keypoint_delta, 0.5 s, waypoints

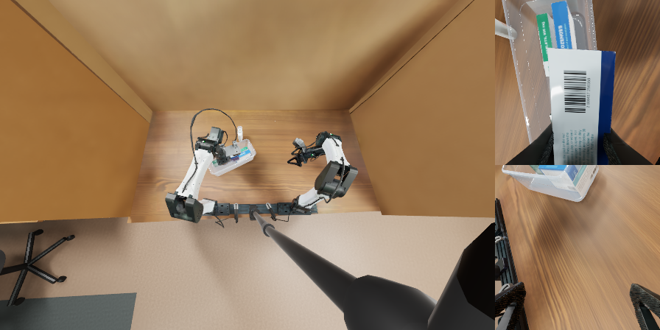R 267 772 306, -72 69 1, 45 46 76, 92. L -111 737 292, 24 95 17, 34 8 -94, 31. Camera 922, 0 95 32, 100 0 0

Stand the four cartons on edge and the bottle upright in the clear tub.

R500500500498498497502502504 L464498507501496490501507468
